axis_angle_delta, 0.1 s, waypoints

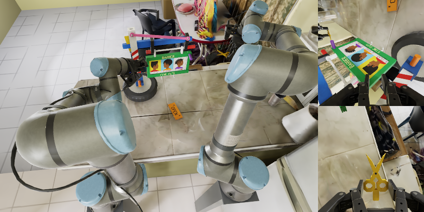R 675 -417 198, 17 14 -98, 95 -29 12, 55. L 567 84 256, 56 -54 -63, -10 71 -70, 29. Camera -155 49 945, 56 -3 -83, -9 -100 -3

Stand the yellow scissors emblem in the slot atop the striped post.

right position: -0.8 7.1 10.3; rotation: 0.57 -0.63 -0.53 12.6; gripper: 1.6
left position: -1.8 10.5 -2.5; rotation: 0.37 -0.48 -0.79 2.1; gripper: 2.9
